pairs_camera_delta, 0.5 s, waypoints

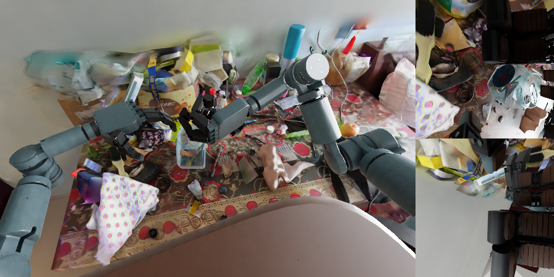R -42 -73 552, -63 -65 43, 75 -38 54, 31, tips -73 -76 106, -75 -114 112, -54 -128 111, -14 -81 61, 5 -92 54. L -176 15 596, 16 71 69, 56 -64 53, 116, tips -78 57 117, -104 186 106, -81 201 101, -12 82 60, 8 92 53. Base. Head -22 49. Camera 627, 0 -65 -76

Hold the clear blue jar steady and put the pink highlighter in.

R: position x=+33 y=+38 z=-68 rotation rx=+4.9 ry=-5.4 rz=-9.7 grip=+1 thumb thumb_x=+0 thumb_y=+0 thumb_z=+0 index index_x=+0 index_y=+0 index_z=+0 middle middle_x=+0 middle_y=+0 middle_z=+0 ring ring_x=+0 ring_y=+0 ring_z=+0 little little_x=+0 little_y=+0 little_z=-1 | L: position x=+0 y=+0 z=+0 rotation rx=-0.2 ry=+0.3 rz=+0.3 grip=-1 thumb thumb_x=+0 thumb_y=+0 thumb_z=+0 index index_x=+0 index_y=+1 index_z=+0 ring ring_x=+0 ring_y=+0 ring_z=+1 little little_x=+0 little_y=+0 little_z=+0 | base forward=+0 left=+0 turn_left=+0.0 | head pan=+0.1 tilt=+0.0
